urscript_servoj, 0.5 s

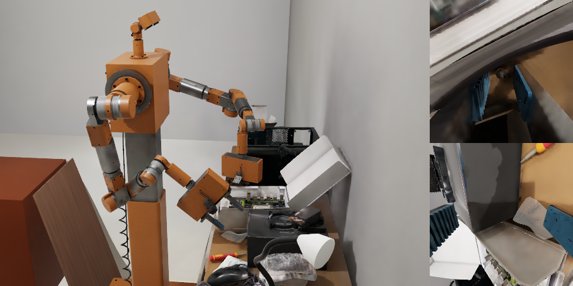R joints 94 -106 -47 -135 20 90 49, 381 -399 103, 77 -1 -64, -64 1 -77, 88. L joints 13 106 6 -57 100 -81 -142, 402 -49 16, 0 1 -100, -92 38 0, 25. Camera 473 -1775 862, -10 93 -34, 99 10 0
servoj([1.6360, -1.8560, -0.8246, -2.3581, 0.3545, 1.5642, 0.8566]) # right
rq_move(0) # right
servoj([0.2346, 1.8495, 0.1048, -0.9884, 1.7465, -1.4223, -2.4771]) # left
rq_move(184) # left

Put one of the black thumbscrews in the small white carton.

servoj([0.2352, 1.8488, 0.1050, -0.9880, 1.7476, -1.4212, -2.4778]) # left
rq_move(255) # left
